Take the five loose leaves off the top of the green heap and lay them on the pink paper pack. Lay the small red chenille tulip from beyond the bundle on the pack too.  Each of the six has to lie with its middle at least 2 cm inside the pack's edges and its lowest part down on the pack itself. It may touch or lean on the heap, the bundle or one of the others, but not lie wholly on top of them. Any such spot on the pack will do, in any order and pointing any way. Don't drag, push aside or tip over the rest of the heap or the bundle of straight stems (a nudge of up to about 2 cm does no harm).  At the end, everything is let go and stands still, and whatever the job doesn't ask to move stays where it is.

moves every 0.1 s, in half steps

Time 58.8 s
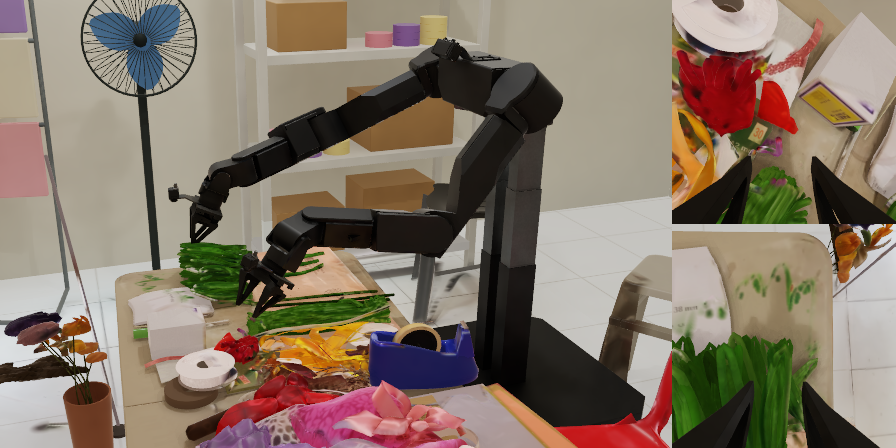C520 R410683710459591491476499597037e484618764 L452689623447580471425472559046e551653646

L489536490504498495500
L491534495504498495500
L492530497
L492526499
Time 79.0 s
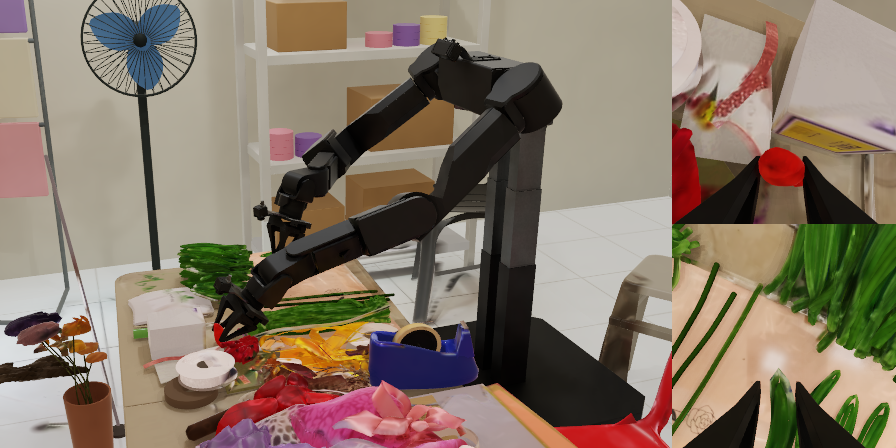C520 R466687691474593474434502575027e493637778 L437701620432570479449475582032e542641643

R543552516512496491490 L495482502
R539564521517498487490 L497476501
R544576520519498483490 L497472501
R539578516516498485490 L497460501
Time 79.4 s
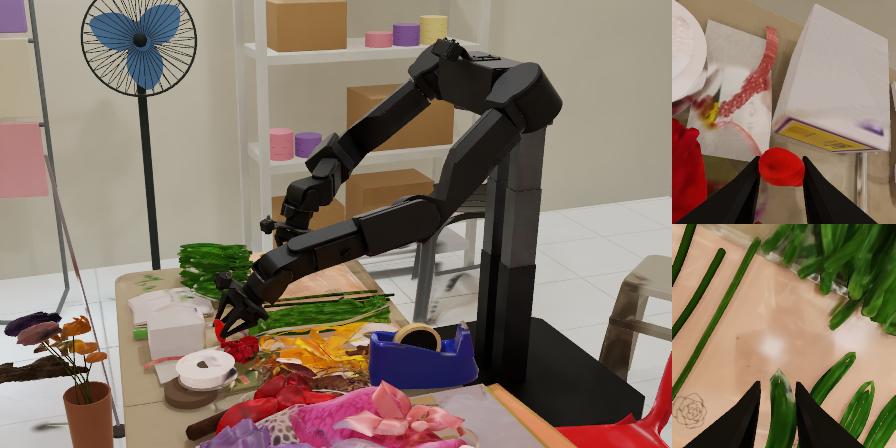C520 R471695695480596482434500575027e494640778 L438698620432571479448475582032e544643642

R534570506514498486490 L499450502
R523550502510500491514 L499442504
R519538501506500496514 L499440504496502505490
R518526502503498497512 L495458507496502505490
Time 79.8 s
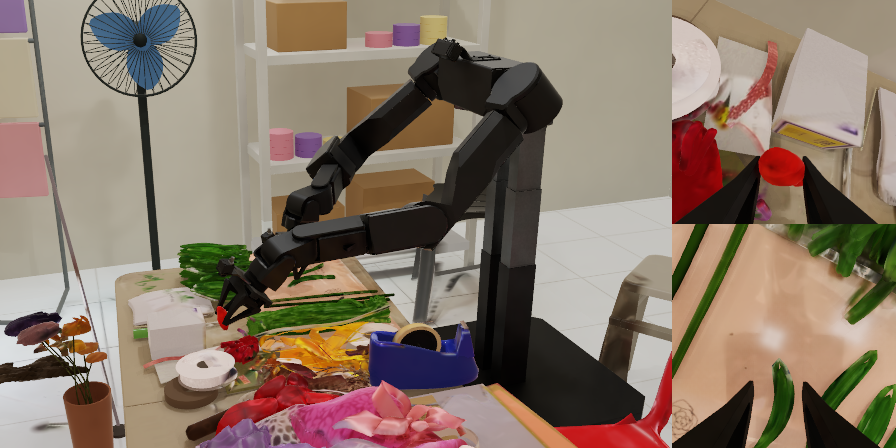C520 R472700695484598486434500575038e495641776 L439690620432570479448475582032e547646641

R518522502e498496495 L493476508
R516500504500500500500e493490502 L496492505
R508476507502504507500 L499498504
R494444517493506514500 L499498504
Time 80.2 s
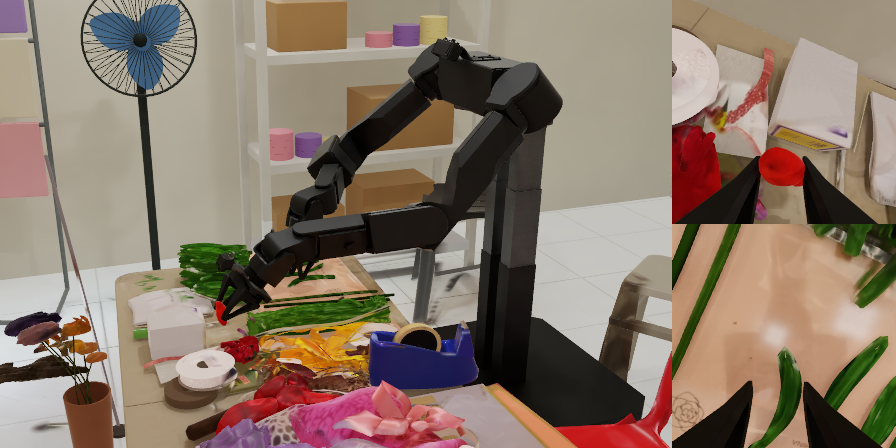C520 R474699696484598486437501577039e495640777 L439688620431570479449475582032e548646640

R491438531491506518500 L499498504
R494444547493508514500 L497496503
R491456554493508514500 L497496503
R490462556490508516500 L497496501
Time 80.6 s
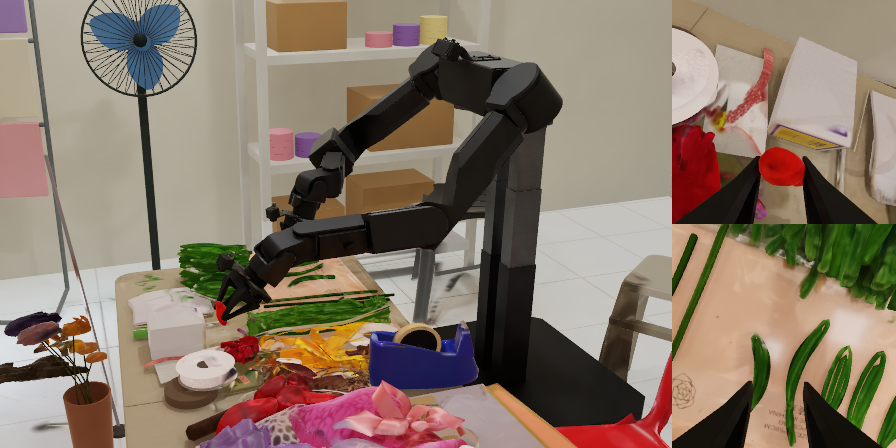C520 R471688705472594482442499582039e493638787 L439688620431570479449475582032e548646640

R489470566491508514500 L497496501
R498488546495504507500e504490548
R502492548496506505500e506490547
R500484553495506509500
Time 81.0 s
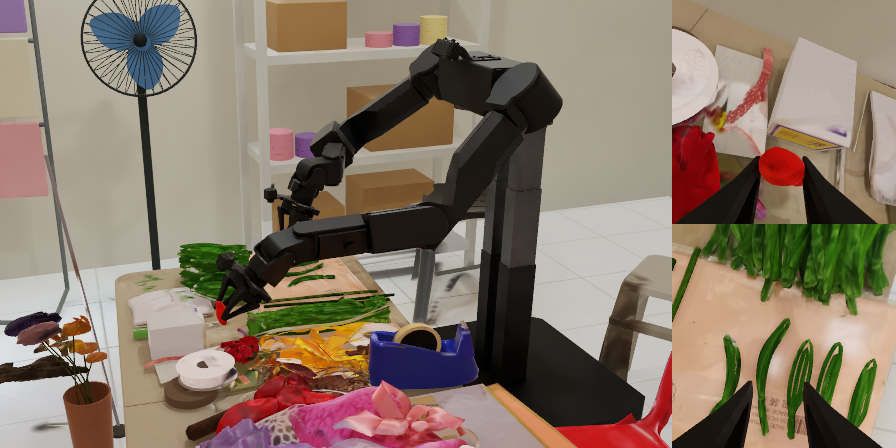C520 R468682715464591479448499585039e494635798 L439688620431569479449475582032e548646640

R496480569494506511500
R499496555498506506500
R499492549496506505500
R499484544492506510500
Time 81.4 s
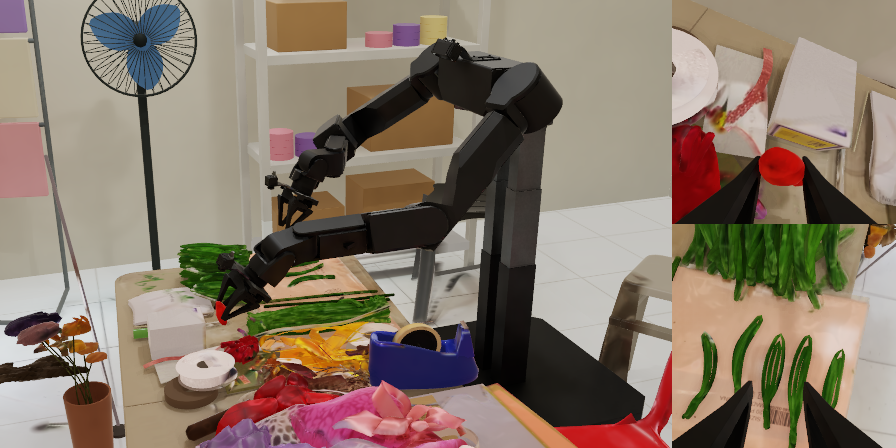C520 R466678725458588477452500587039e496633808 L439688620431570479449475582032e548646640

R495482560495508509500
R496492558498508506500
R499492538497506508500
R505496527496502505500
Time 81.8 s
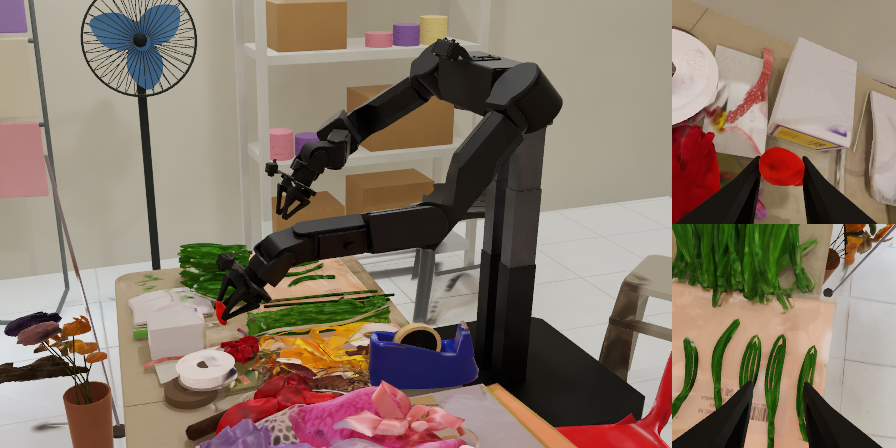C520 R464674734451584477456500590039e500631817 L439688620431570479449475582032e548646640

R503500527499502504500
R500500528
R503502520499502502500
R505502517e517510517
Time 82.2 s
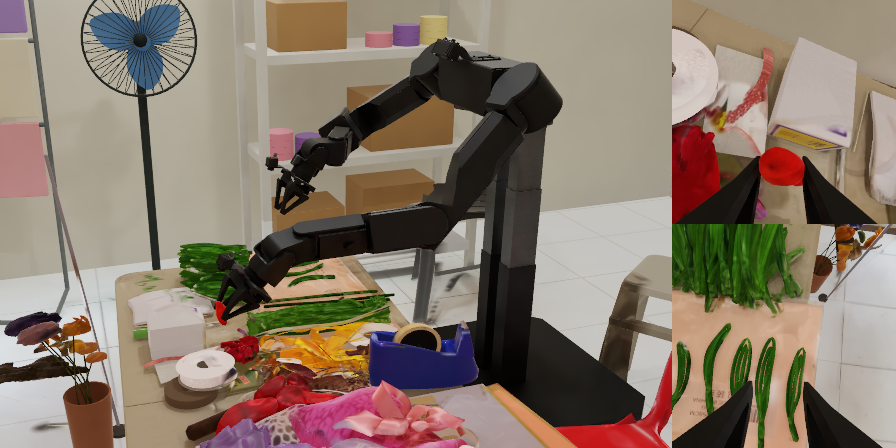C520 R462673738449583476458500591039e502631821 L439688620431570479449475582032e548646640

R506506517500502500500
R504504518
R502502518499502502500
R503504514
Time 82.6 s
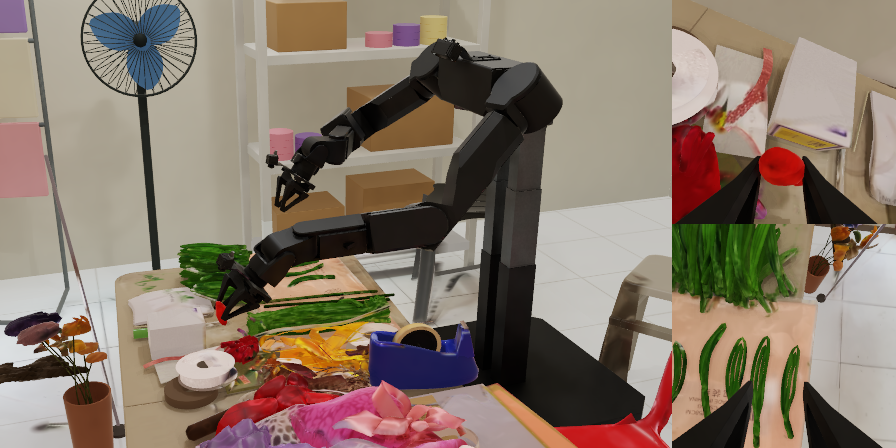C520 R462672741448582476459500591039e503631823 L439688620431570479449475582031e548646640

R506508507
R508510503
R507510505
R507510505
R507510505
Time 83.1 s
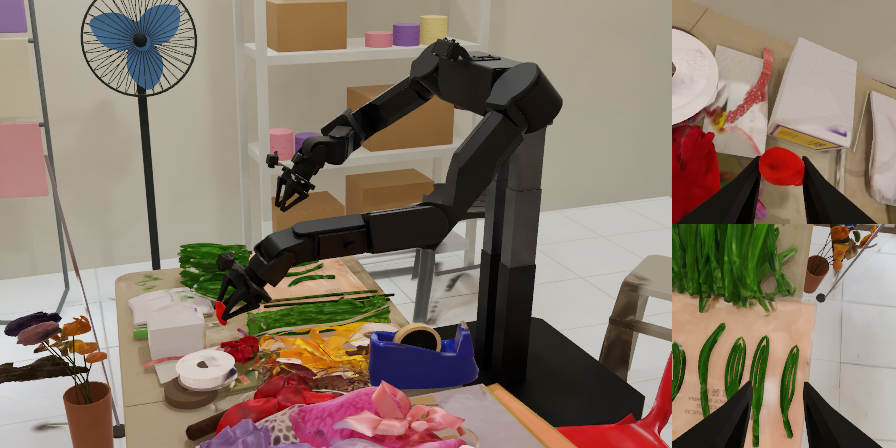C520 R462672741448582476459500591039e504631823 L439688620431570479449475582031e548646640

R505508504
R504504501
R502502501
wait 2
L504488518501506496490
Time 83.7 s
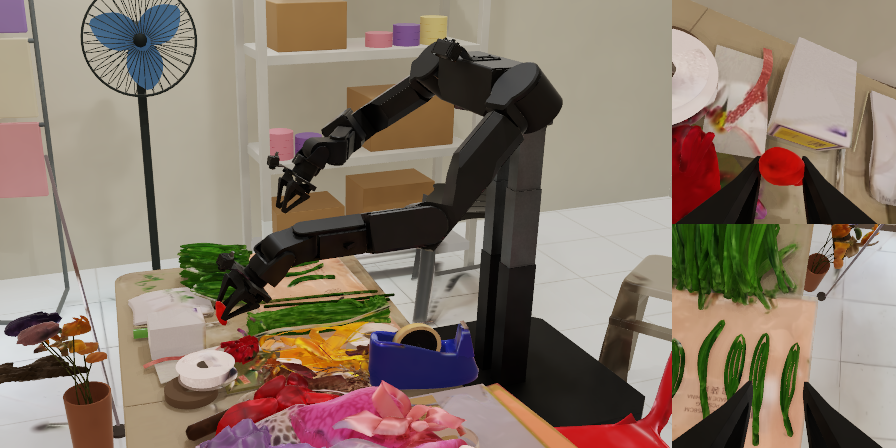C520 R463673741448582476459500591039e504632823 L439688621432571479449475582031e548646640

L507474539503514491490
L508460554503520492490
L516464555501522492490
L520476546501518492490
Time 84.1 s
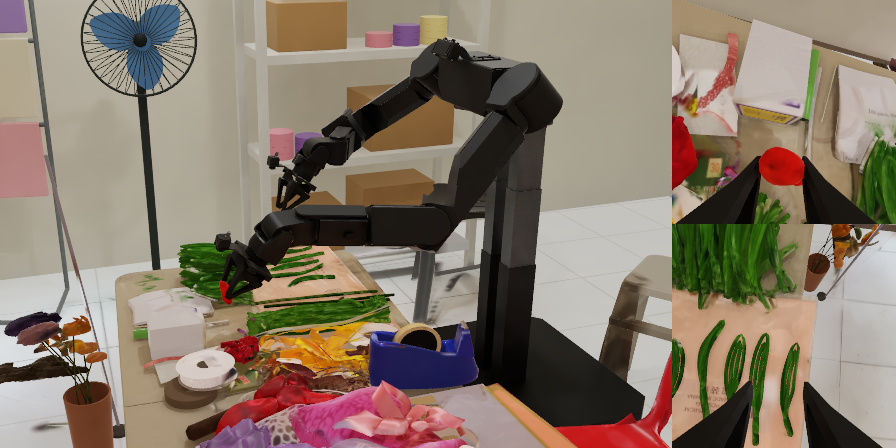C520 R463673741448582476459500591039e504632823 L441681633436576491459476588031e549647640

L527488548502520490490
L532494557502522488490
L531498550502520490490
L533504555503520491490
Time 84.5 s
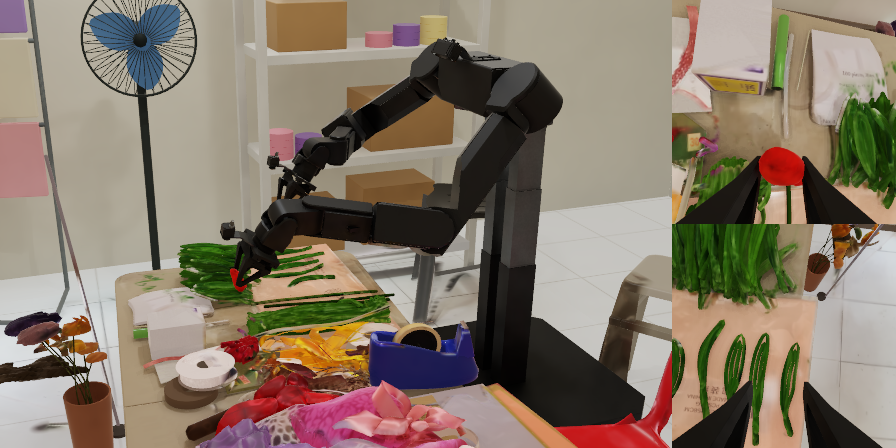C520 R463673741448582476459500591039e504632823 L446679644442581501470478593031e551648639

L539506557504520489490
L539508557504520489490
L538510559504520489490
L540508559504522489490
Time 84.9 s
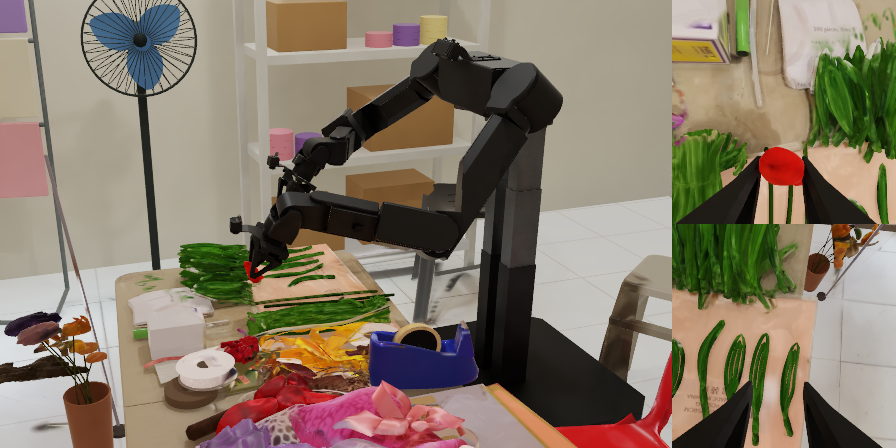C520 R463673741448582476459500591039e504632823 L452680654449586510480478595031e553650640

L539508557503522491490
L539510557503518491490
L540512559504518489490
L540510564504518489490
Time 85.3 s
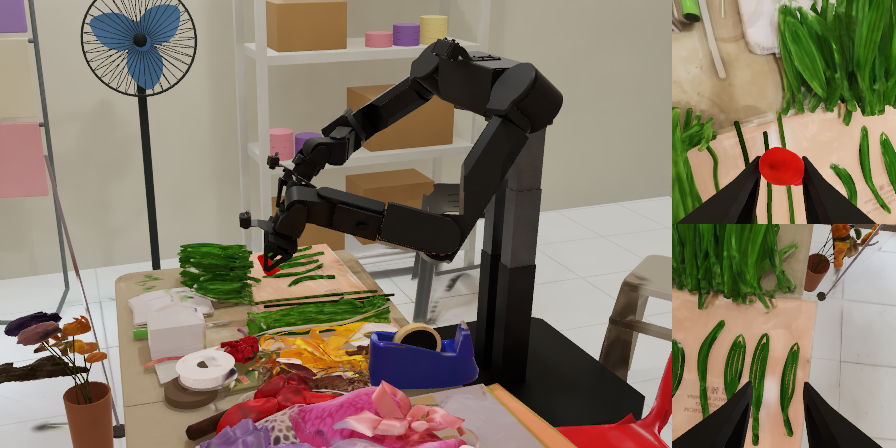C520 R463673741448582476459500591039e504632823 L461681667459589518493477597031e555653641

L539514568504520489490
L538516571506522489490
L535518573506520489490e497496497
L533528566507524486490e491486490
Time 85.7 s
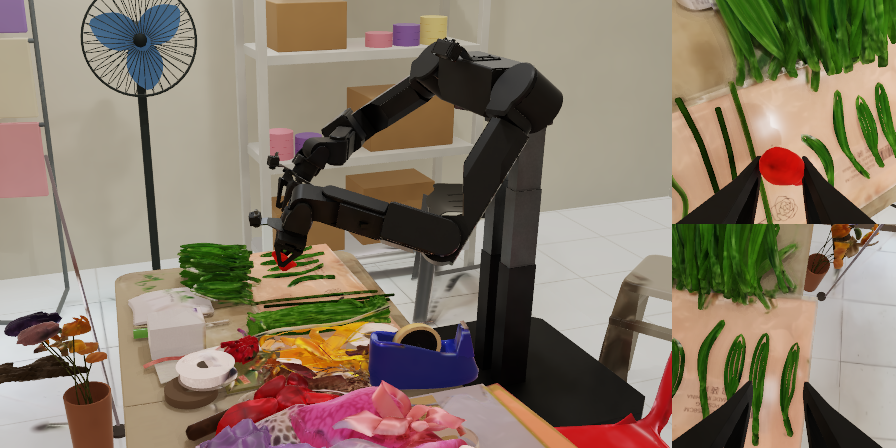C520 R463673741448582476459500591039e504632823 L469685682471591528506472596031e555654642

L530534547502532484490
L517548519501524485490
L505562508501516485490
L505566504502508488490e483482494
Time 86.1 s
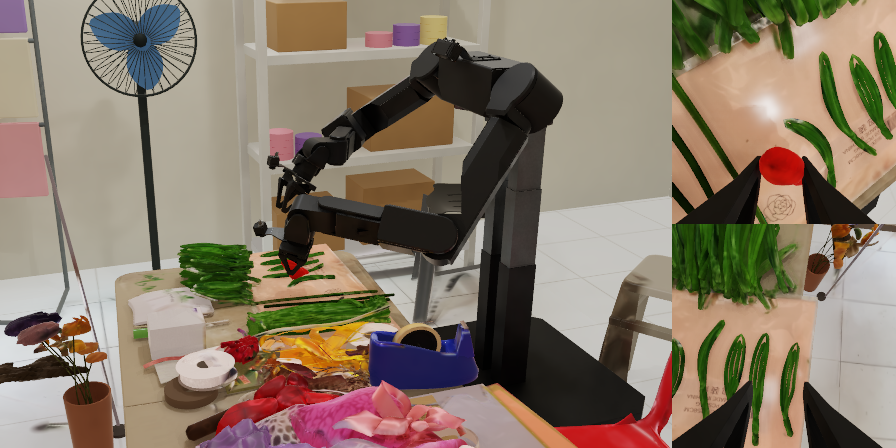C520 R463673741448582476459500591039e504632823 L473692687483593533520470593031e554653642

L499558502500500494490e486484493
L497532486494500498522
L498520478497496497522
L499516478499496497515
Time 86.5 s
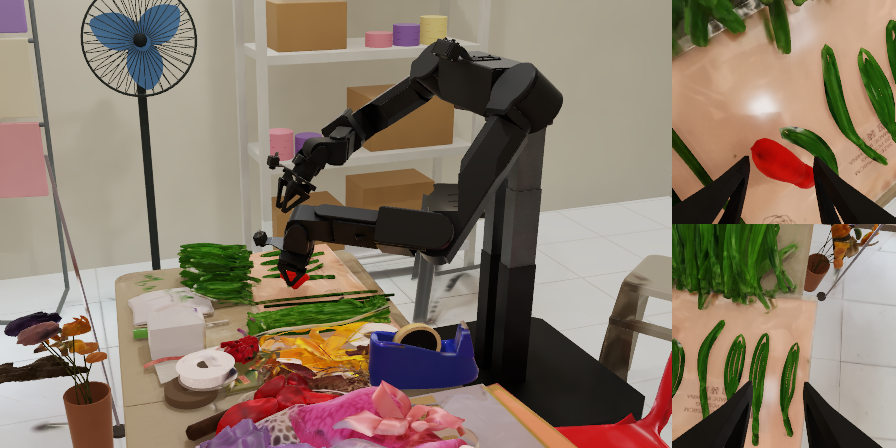C520 R463673741448582476459500591039e504632823 L473699690485593535521469593050e552651642

L500508483
L501490481497492503500e500484477
L501474479493488506500e507484470
L502442471487488517500
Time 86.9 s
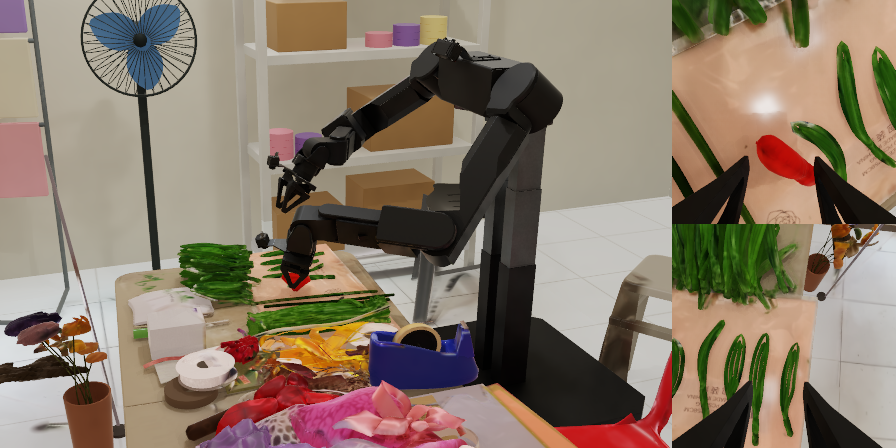C520 R463673741448582476459500591039e504632823 L474698687481594530515473595051e554650638

L498420476488484526500
L514424469490484528500
L524438453488482526500
L536460443490482522500e550494450
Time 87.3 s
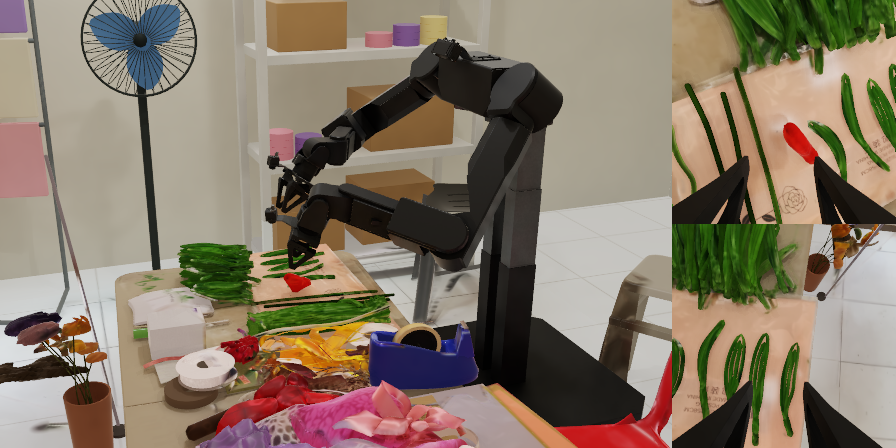C520 R463673741448582476459500591039e504632823 L474683678460590516505485599051e559649632

L534468442491482520500e550492450
L526476458491490514500
L525478467494492515500
L529476455491486518500
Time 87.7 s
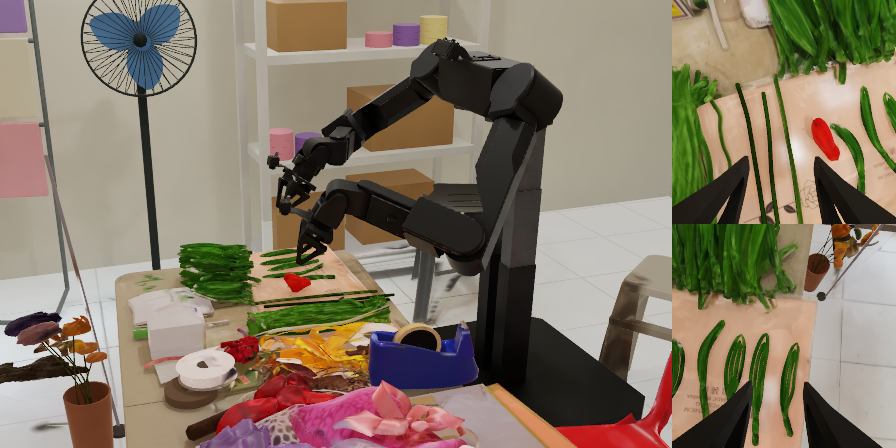C520 R463673741448582476459500591039e504632823 L479677669448585506497492600051e566648625

L527484455493488512500
L523484460494490511500
L518478462495486513500
L520480463495488513500
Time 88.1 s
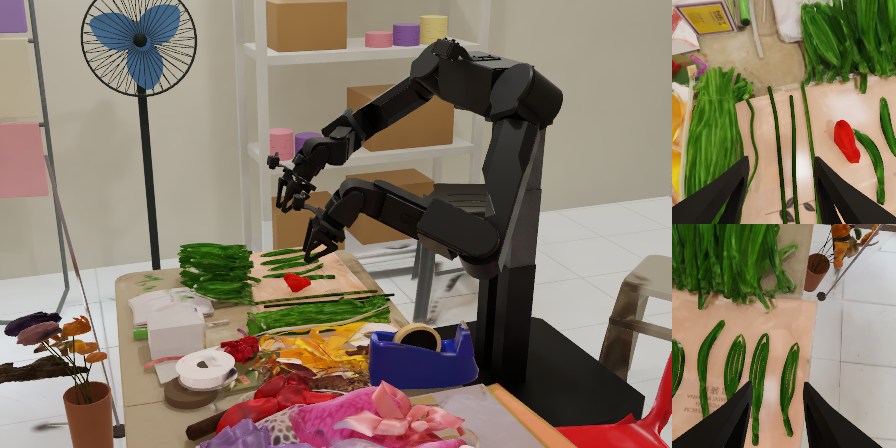C520 R463673741448582476459500591039e504632823 L482673661440580497489496599051e572648622

L519488466495492507500e524492481
L514490473496492505500e518492485
L509488476495494507500
L509490482497496508500
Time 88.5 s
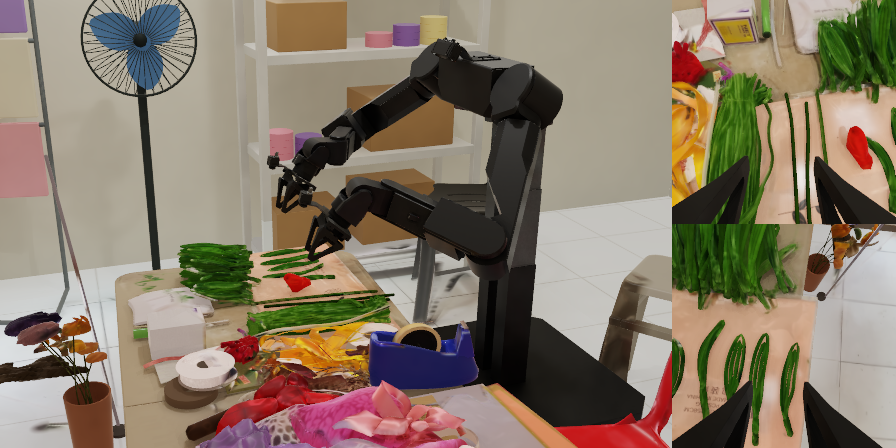C520 R463673741448582476459500591039e504632823 L484670657436576491484498599051e575647619

L511496481499494504500
L513502481497494501500
L509498482497496503500
L511498483497496503500
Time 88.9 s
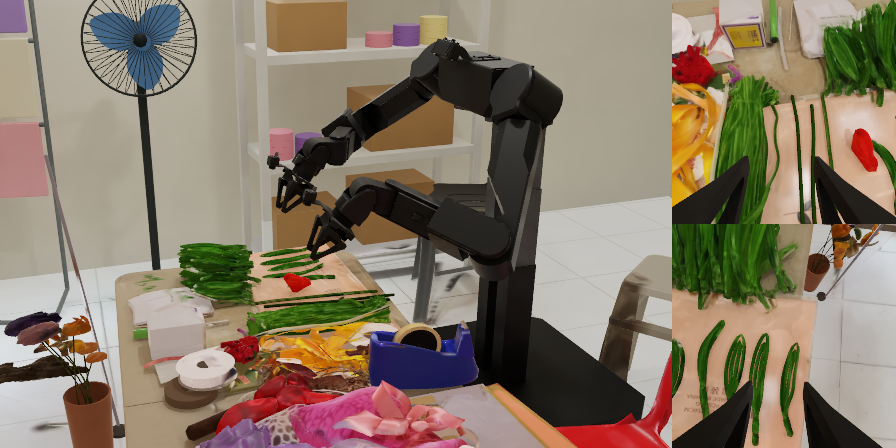C520 R463673741448582476459500591039e504632823 L485669654434574488482499598051e577647618

L511500483
L508502490
L505502491
L503502492
L503502492
L503504491
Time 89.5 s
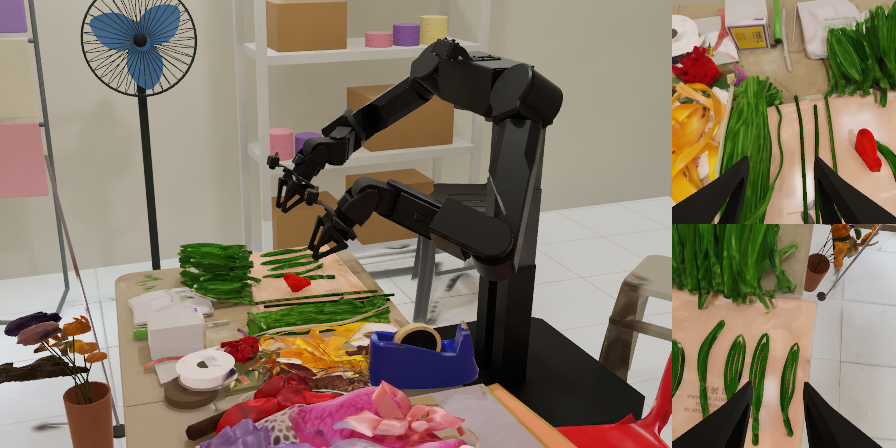C520 R463673741448582476459500591039e504632823 L486668654434574487481500598051e578647618

L503502491
L503504492
L503504499
hold
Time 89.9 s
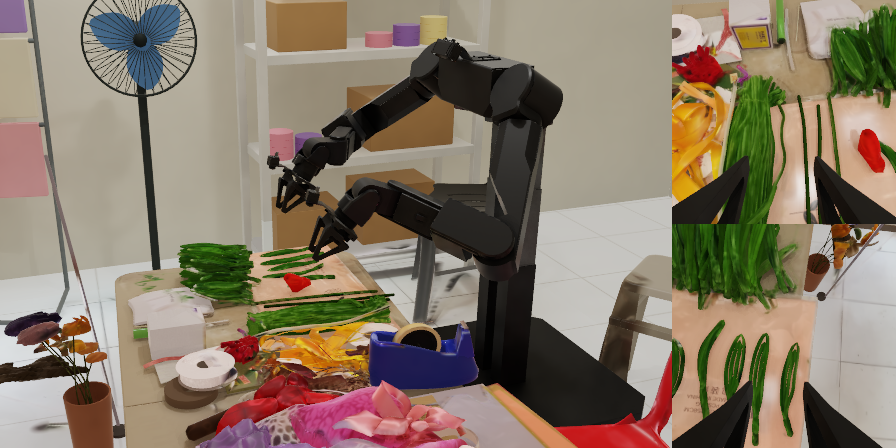C520 R463673741448582476459500591039e504632823 L486668653434574487481500598051e578647618

hold
hold
hold
hold
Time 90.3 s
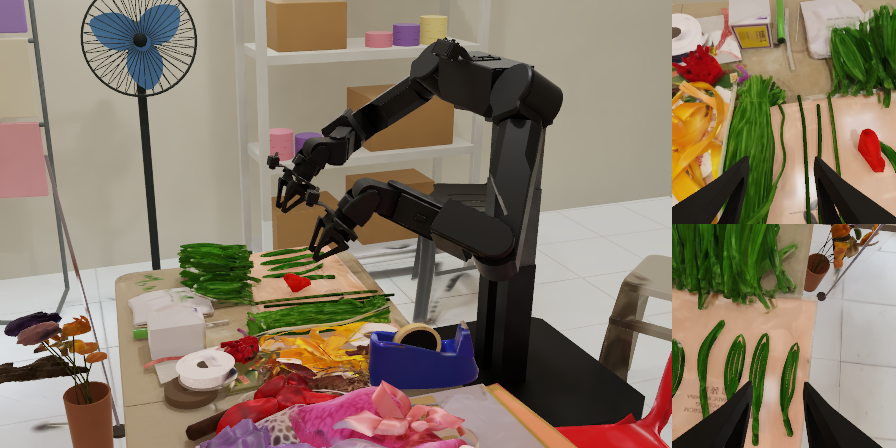C520 R463673741448582476459500591039e504632823 L486668653434574487480500598051e578647618

hold
hold
hold
hold
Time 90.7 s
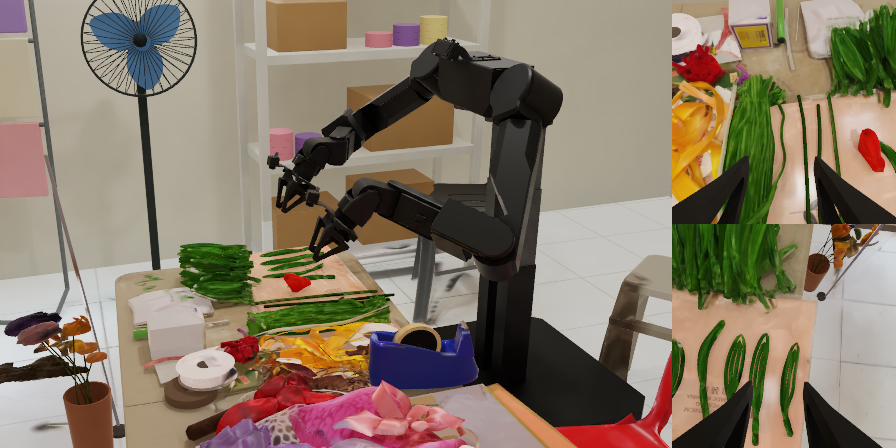C520 R463673741448582476459500591039e504632823 L486669653434574487481500598051e578647618

hold
hold
hold
hold
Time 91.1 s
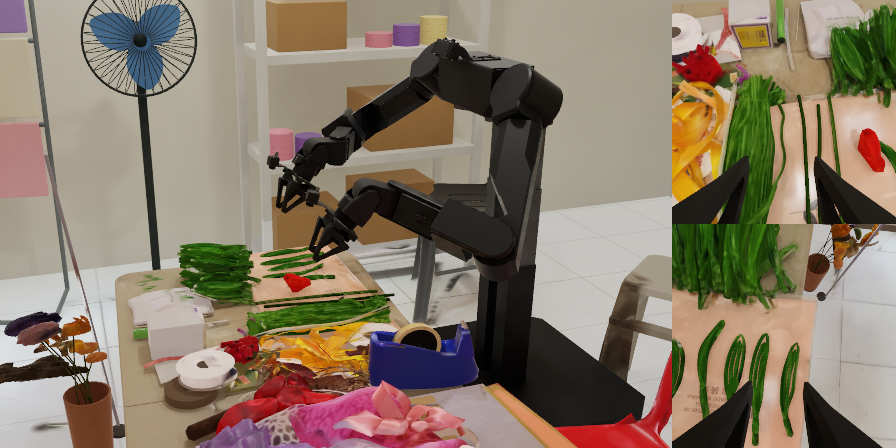C520 R463673741448582476459500591039e504632823 L486669653434574487480500598051e579647618

done
